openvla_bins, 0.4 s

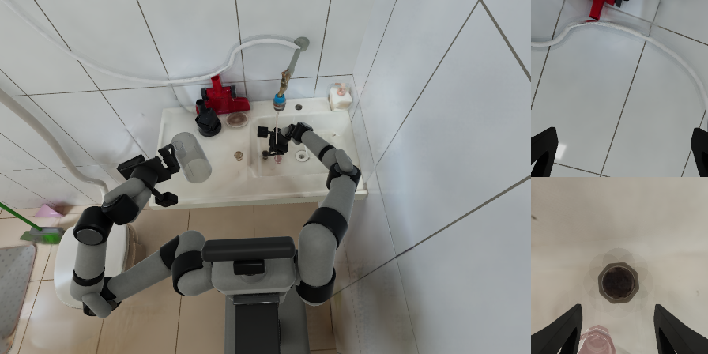R 23 -120 1263, -48 39 79, 6 -88 47, 49. L -285 -62 756, -2 -64 77, -93 29 22, 89. Camera 1028, -2 -47 -88

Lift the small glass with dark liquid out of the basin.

125 131 134 129 128 128 140 128 127 128 126 132 127 139
